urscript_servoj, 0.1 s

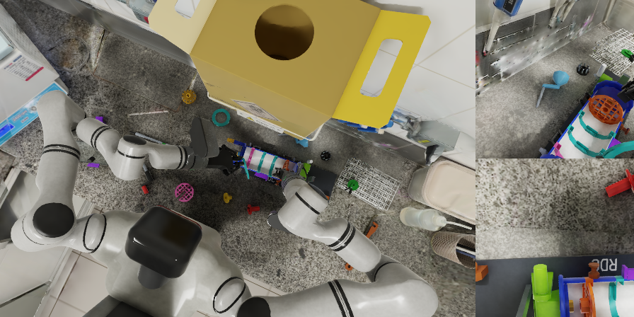R joints 57 55 -122 -119 -96 -85 69, 318 -202 123, 25 2 -97, -8 100 0, 14. L joints -53 -86 122 129 127 69 -230, 289 -56 145, 31 -64 -70, -76 -61 22, 10. Camera 216 -84 933, 10 4 -99, 41 -91 0
servoj([1.0027, 0.9682, -2.1282, -2.0842, -1.6797, -1.4897, 1.2000]) # right
rq_move(198) # right
servoj([-0.9239, -1.4933, 2.1312, 2.2563, 2.2210, 1.2022, -4.0117]) # left
rq_move(213) # left

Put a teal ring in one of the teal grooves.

servoj([-0.9715, -1.5398, 2.2011, 2.2350, 2.3376, 1.1813, -3.9340]) # left
rq_move(255) # left
